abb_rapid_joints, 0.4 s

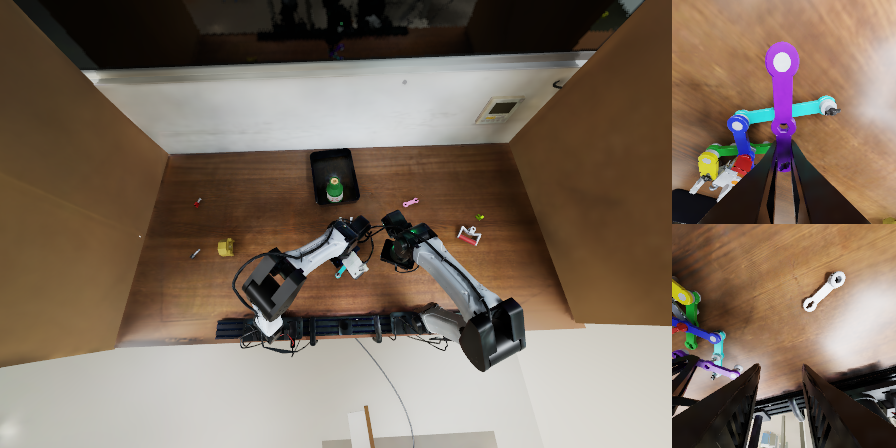R joints 22 78 53 -65 0 48, 204 -163 112, 0 0 -100, -41 -91 0, 43. L joints -46 109 72 -52 0 94, 231 5 50, -1 0 -100, -64 77 0, 13. Camera 28 26 910, 37 0 -93, -4 -100 -1
T_ROB_R: MoveAbsJ [22.2,78.1,52.9,-64.8,0.3,47.9], vmax, fine, tool0;
T_ROB_R: g_MoveTo 42.5;
T_ROB_L: MoveAbsJ [-46.4,108.6,71.6,-52.3,-0.2,94.3], vmax, fine, tool0;
T_ROB_L: g_MoveTo 13.3;

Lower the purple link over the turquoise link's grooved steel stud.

T_ROB_R: g_MoveTo 42.6;
T_ROB_L: MoveAbsJ [-46.3,108.8,71.0,-51.3,-0.3,94.2], vmax, fine, tool0;
T_ROB_L: g_MoveTo 0.0;
